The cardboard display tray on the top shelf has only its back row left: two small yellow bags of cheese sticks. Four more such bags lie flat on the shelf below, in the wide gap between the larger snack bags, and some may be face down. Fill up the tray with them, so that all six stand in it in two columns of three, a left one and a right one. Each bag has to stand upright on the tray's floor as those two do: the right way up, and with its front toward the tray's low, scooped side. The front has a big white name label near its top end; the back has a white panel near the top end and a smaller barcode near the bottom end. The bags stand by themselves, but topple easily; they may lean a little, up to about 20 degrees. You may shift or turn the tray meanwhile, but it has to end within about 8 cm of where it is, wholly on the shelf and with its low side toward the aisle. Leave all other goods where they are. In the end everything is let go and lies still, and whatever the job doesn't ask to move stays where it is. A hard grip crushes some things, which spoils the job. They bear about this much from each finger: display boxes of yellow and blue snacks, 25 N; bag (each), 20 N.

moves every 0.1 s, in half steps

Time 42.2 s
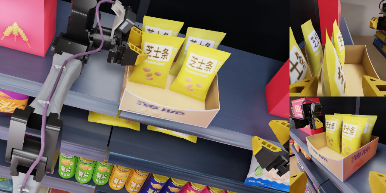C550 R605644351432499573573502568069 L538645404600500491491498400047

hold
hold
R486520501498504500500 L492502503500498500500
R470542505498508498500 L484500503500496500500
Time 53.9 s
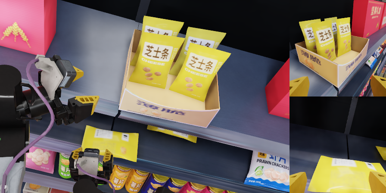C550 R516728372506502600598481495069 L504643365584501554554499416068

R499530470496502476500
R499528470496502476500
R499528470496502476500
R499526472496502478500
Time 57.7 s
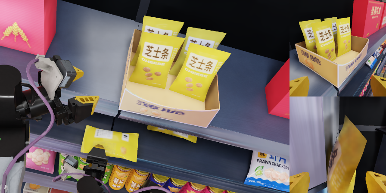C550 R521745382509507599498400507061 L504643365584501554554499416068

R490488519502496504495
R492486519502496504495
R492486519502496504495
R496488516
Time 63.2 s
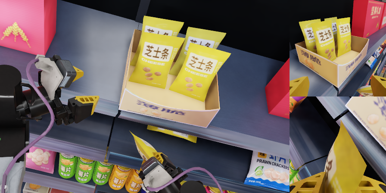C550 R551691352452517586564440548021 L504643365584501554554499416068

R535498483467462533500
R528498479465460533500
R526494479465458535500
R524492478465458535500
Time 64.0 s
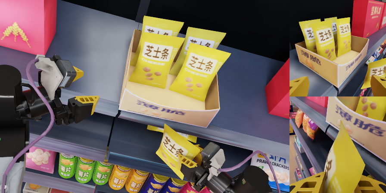C550 R570680352427509567566483574021 L504643365584501554554499416068

R524436478474456549500
R508450479483464536500
R490464483492470521500
R481480490497478510500
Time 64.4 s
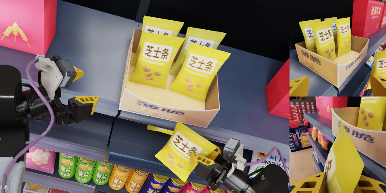C550 R574673350418500557557500582021 L504643365584501554554499416068

R484490498498486504500
R488494503498492502500
R491496507
R495496509
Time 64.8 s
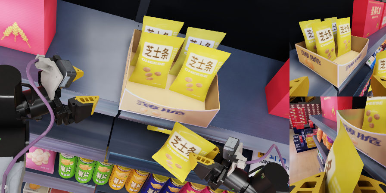C550 R572673350416500554554502584021 L504643365584501554554499416068

R497498506
hold
hold
hold
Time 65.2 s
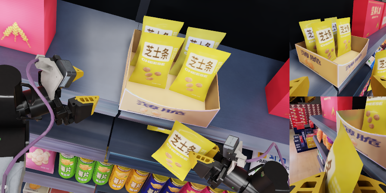C550 R572672350416500554554502584021 L504643365584501554554499416068

hold
R500476504500496500500
R503450506500492500500
R505412512500486500500
R507396511494482501500
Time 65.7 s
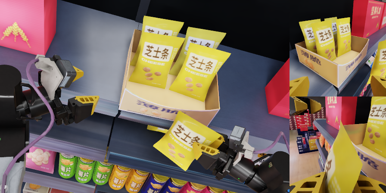C550 R571659352413495549549496587021 L504643365584501554554499416068

R514394517488482499500
R511402515482480500500
R511410515478478498500
R512414517476478498500
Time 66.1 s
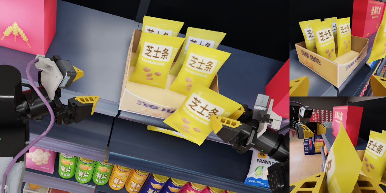C550 R572635355408494539540491591021 L504643365584501554554499416068

R515420533474476498500
R516428547474476500500
R518466567472478501500
R519500579470482501500
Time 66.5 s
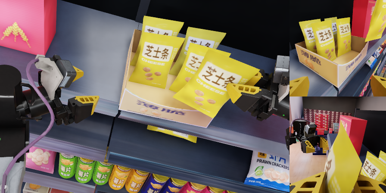C550 R574618361404494529529489595021 L504643365584501554554499416068

R520520581470486501500
R522526584474488500500
R522526584478490500500
R524526580480492500500
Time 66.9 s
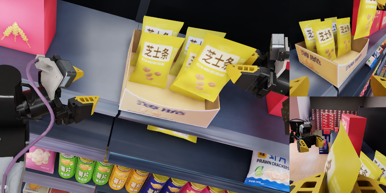C550 R575618376402496520520493598021 L504643365584501554554499416068

R522556562480492500500
R520586544480492498500
R517586529482494498500
R516594523486496499500
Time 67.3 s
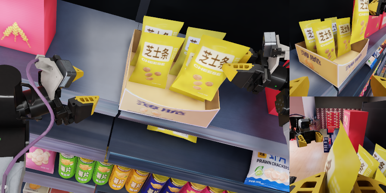C550 R576625381401497515515497599021 L504643365584501554554499416068

R518598520488496499500
R520596516488498499500
R518554502
R516538497
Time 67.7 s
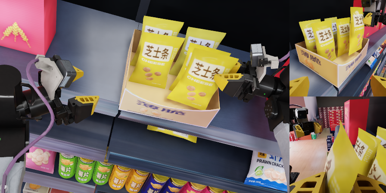C550 R577637384401498513513503599021 L504643365584501554554499416068

R516538495
R517540492
R517532490
R517522486
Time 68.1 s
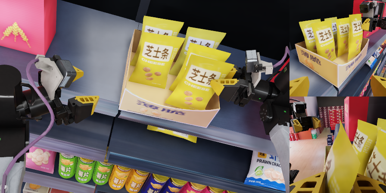C550 R577643385401499512512504599021 L504643365584501554554499416068

R517512484
R515512485
R515514487
R513516487
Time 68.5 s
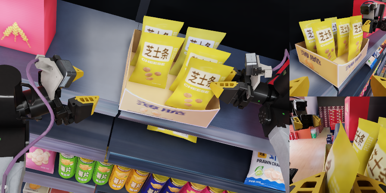C550 R578645384401498512512502599021 L504643365584501554554499416068

R513514489
R513510489
R513506487498504500514
R513504487498504500509
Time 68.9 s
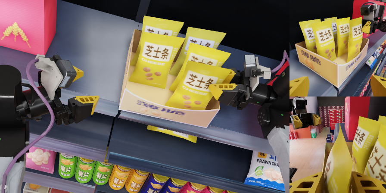C550 R578646384401498512512500599030 L504643365584501554554499416068

R513504487496504500522
R513506489494504501516
R511506493494504501509
R508506497
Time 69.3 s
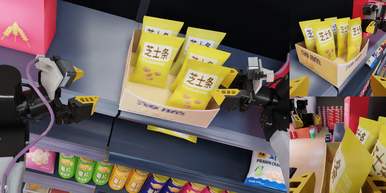C550 R579646383401498514514500599048 L504643365584501554554499416068

R502506500
R500506502
R500504502
hold
hold
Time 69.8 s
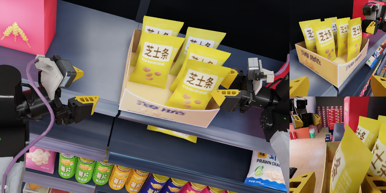C550 R579646383401498514514501599048 L504643365584501554554499416068

hold
hold
hold
hold
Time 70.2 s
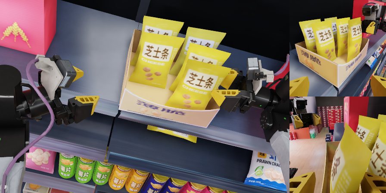C550 R579646383401498514514502599048 L504643365584501554554499416068

hold
R510498499 L516522499498494500500
R520498498500504500500 L530542497498490502500
R536494497500512500500 L542568496496484502500
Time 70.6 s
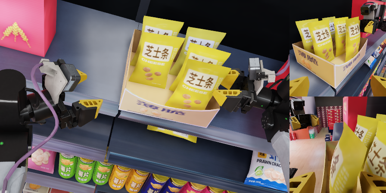C550 R581646383401499516516503599048 L507645362585501553553499415068

R543492492502516500500 L545584504494478503500
R549486489502518500500 L540590514494472503500
R533486493504514498500 L520564522498474504500
R533490487502520498500 L518558522500472504500
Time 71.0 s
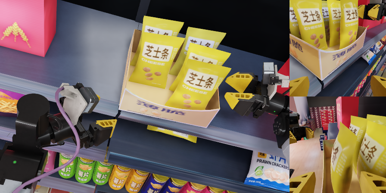C550 R588645381403499523523504597048 L516657361581505558558495419068

R534496481502526498500 L524558520504470504500
R544494474504532498500 L537574511502472504500
R535492483506526497500 L521554514504474502500
R528494475508528497510 L514546521506470501500
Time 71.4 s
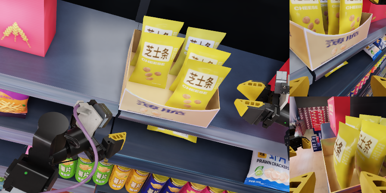C550 R594644375406499535535504594050 L523668360577510563564495423068

R525502466506532497510 L520546520508470499500
R528504453504536500505 L533560511506470499500
R523490468508528497500 L519544512506474497500
R523488468508528497506 L516540519506470497500
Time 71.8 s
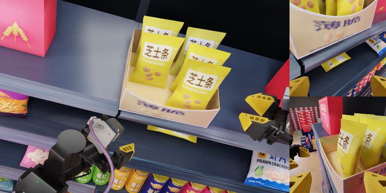C550 R597643366412499547547503588058 L529678359572513568569497428068

R527494467504532498506 L520542522506468495500
R534506457500538500500 L535560513504470496500
R525500468502530500500 L521548514503474494500
R525498468502530500507 L518544518503470494500
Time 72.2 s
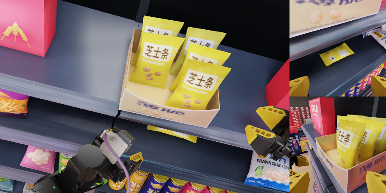C550 R600643357420499560560500580064 L536689359566517573575499433068

R529502467498532500507 L524534516507470489500
R538508458496536502500 L539544508507470489500
R529502469498528500500 L523536508505476489500
R517502490498518500500 L519530512505472487500
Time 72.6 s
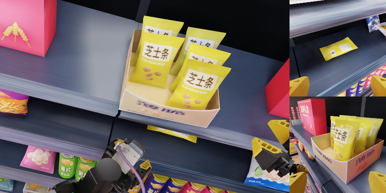C550 R603642349429498570571500571069 L543698359559520578580502440068

R511508511496510502500 L525524514507470485500
R514512519496508502500 L541544508505472487500
R512508517498506500500 L527528506505476487500
R509504515 L525512512506474483500
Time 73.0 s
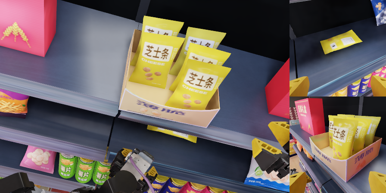C550 R604643349431499572572502569069 L549709359551523583585505447068

R509502513 L536506515508472479500
R505500512 L555522513504472482500
R503498506 L541510510504478484500
R500496502 L539506512504476482500
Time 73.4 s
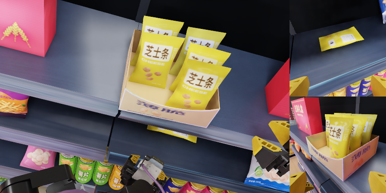C550 R605644351432500574574503568069 L557716360544523587589505454068

R498494498 L543508514504474482500
R498494498 L559530513503474486500
R498494498 L539526506503480488500
R498494498 L534526515503478490500
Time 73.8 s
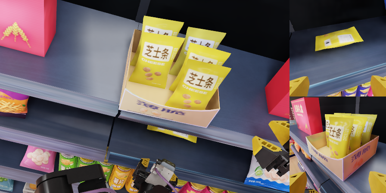C550 R605644351432500574574503568069 L566721362537522590592504461068

R498494498 L538526525501476490500
R498494498 L555538533501476490500
R498494498 L536534519499482494500
R498494498 L525540528498484500500
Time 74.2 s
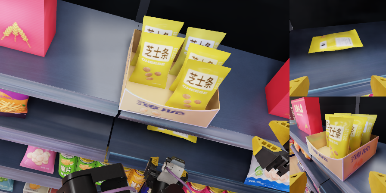C550 R605644351432500574574502568069 L574724367531520593595500469068

R500494498 L522540542498484502500
R500496498 L534546561498482502500
L515546549496484504500
L501542556497486506500
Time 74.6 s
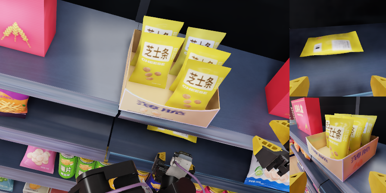C550 R605643351432499574574502568069 L580727374526520594596499473068

L500536564497490506500
L509534575496490504500
L508536560497494506500
L506538546495498509500
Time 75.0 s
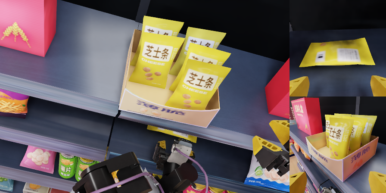C550 R605643351432499574574502568069 L581727386521519596598497479068

L507540535495500509500
L511538535497502508500
L507538533497500508500
L505538528497500510500
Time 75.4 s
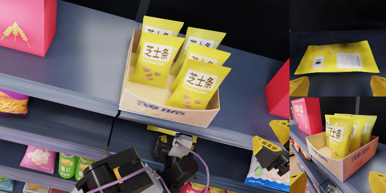C550 R605643351432499574574502568069 L583728392521520596598497480068

L504536522497500508500
L506534518497502508500
L504536518497500508500
L502536518495500509500
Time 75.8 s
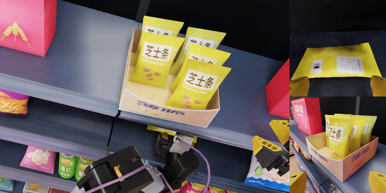C550 R605643351432499574574502568069 L584728394521520596598497480068

L502538518495500509500
L501536512497500508500
L501536506497500508500
L500538500497500508500
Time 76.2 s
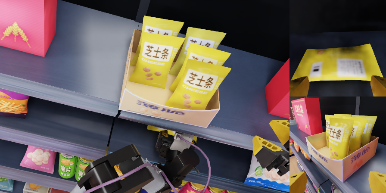C550 R605643351432499574574502568069 L584728397520520596598498480068

L500536500497500508500
L500534500497500506500
L500534500497500506500
L498530500497500506500
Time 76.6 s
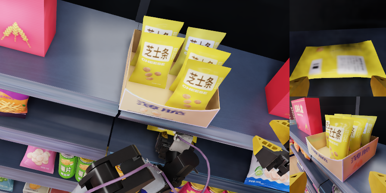C550 R605643351432499574574502568069 L584731397520522596598499480068

L498518500
hold
hold
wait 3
L504498520500502500500
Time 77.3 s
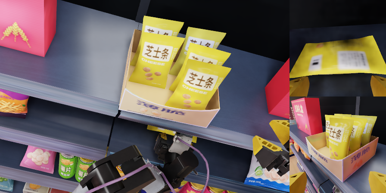C550 R605643351432499574574502568069 L584733397520523595598501480068

L508498537498504500500
L512502563496506500500
L513510577494508503500
L512518561492508505500
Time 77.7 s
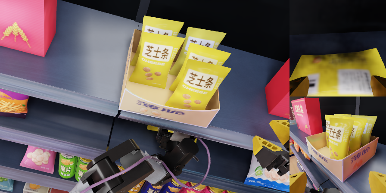C550 R605643351432499574574502568069 L585731408521522595598498479068

L516522559491510507500
L522522560491512509500
L523518550493512507500
L518520559491510507500
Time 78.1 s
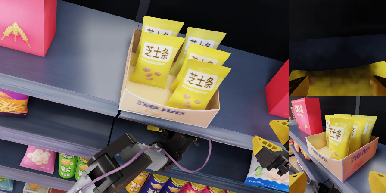C550 R605643351432499574574502568069 L588731419524524594597499476068

L516524565489510507500
L517524557491510507500
L511550535477508512500
L508578517461506516500
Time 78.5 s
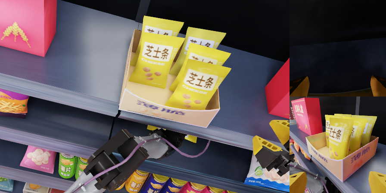C550 R605643351432499574574502568069 L590733429525529592596500474068

L510602501450506519500
L503622490443504517500
L491606473449500517500
L484582461459498514500
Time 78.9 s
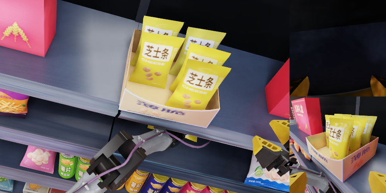C550 R605643351432499574574502568069 L592739431526545585596499472068

L480574438463498513500
L476570420465496515500
L469568400467494515500
L471566380469494515500
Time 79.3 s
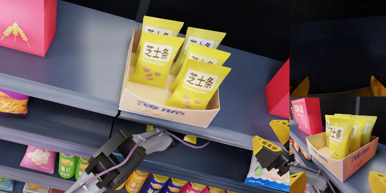C550 R605643351432499574574502568069 L590740427524550583596497474068

L476564368475494514500
L479564363479494514500
L479562363481492512500
L478560368481492512500
